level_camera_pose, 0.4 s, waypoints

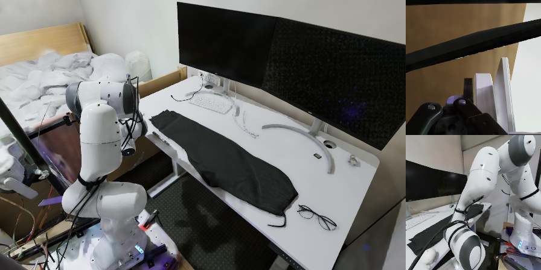R -532 765 1040, -44 -1 90, 0 -100 -1, 63. Camera 773, 0 66 75, 100 0 0
R367691510456499590500400499063

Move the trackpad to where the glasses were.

R365692510454501589499400501023
